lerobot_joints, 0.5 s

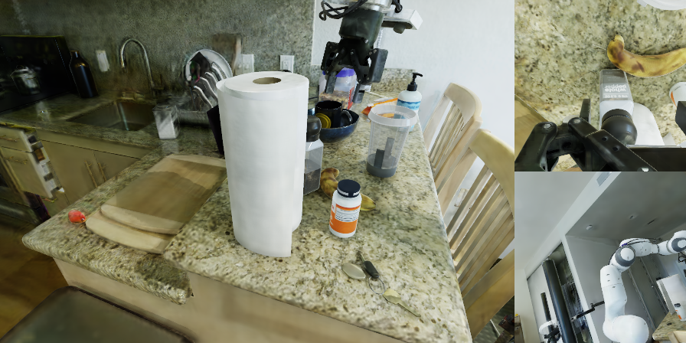R joints 17 9 -17 -95 15 105 -86, 616 64 207, 2 19 -98, -99 14 0, 81. Camera 238 571 395, 69 -50 -52, -60 -80 -3
{"j1.pos": 16.8, "j2.pos": 9.2, "j3.pos": -16.8, "j4.pos": -95.1, "j5.pos": 14.9, "j6.pos": 104.7, "j7.pos": -86.5, "grip.pos": 92}

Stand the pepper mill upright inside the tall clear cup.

{"j1.pos": 20.3, "j2.pos": 12.4, "j3.pos": -14.7, "j4.pos": -90.5, "j5.pos": 11.0, "j6.pos": 103.9, "j7.pos": -77.9, "grip.pos": 92}
